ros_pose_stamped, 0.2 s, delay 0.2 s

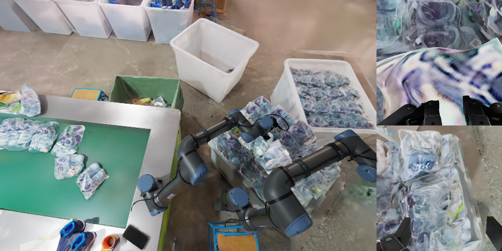R 202 -873 490, 15 -21 -97, -82 -58 0, 88. L 441 -448 285, 23 -25 -94, -73 -69 0, 25. Camera -172 -1 1428, 47 7 -88, 14 -99 0
right_pose: {position: {x: 0.2018, y: -0.8731, z: 0.4904}, orientation: {x: 0.880, y: -0.457, z: 0.114, w: 0.058}}
right_gripper: {position: 0.0876}
left_pose: {position: {x: 0.4411, y: -0.4481, z: 0.2852}, orientation: {x: 0.904, y: -0.390, z: 0.159, w: 0.069}}
left_gripper: {position: 0.0252}

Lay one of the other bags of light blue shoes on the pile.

right_pose: {position: {x: 0.2016, y: -0.8732, z: 0.4903}, orientation: {x: 0.880, y: -0.457, z: 0.115, w: 0.058}}
left_pose: {position: {x: 0.4441, y: -0.4511, z: 0.2732}, orientation: {x: 0.905, y: -0.389, z: 0.159, w: 0.069}}
left_gripper: {position: 0.0000}
